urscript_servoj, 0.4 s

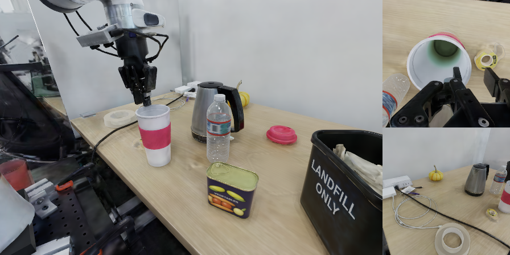R joints 3 -21 7 -161 -1 142 2, 358 46 176, 0 -6 -100, -12 99 -6, 37. Camera 133 -412 336, 59 68 -45, 74 -67 -3
servoj([0.0495, -0.3595, 0.1181, -2.8148, -0.0215, 2.4701, 0.0365])
rq_move(148)

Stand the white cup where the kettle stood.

servoj([0.0363, -0.3196, 0.1288, -2.8412, -0.0400, 2.5445, 0.0494])
rq_move(146)
